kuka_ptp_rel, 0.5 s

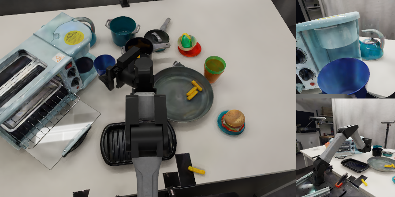R joints -6 138 83 45 -53 2, 581 79 76, 67 74 -10, 72 -67 -17, 62. Camera 3 8 830, 51 -8 -86, -13 -99 1

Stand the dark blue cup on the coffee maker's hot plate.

PTP_REL {A1 1.49, A2 1.61, A3 1.96, A4 0.62, A5 1.51, A6 0.54}
GRIP(52.1)
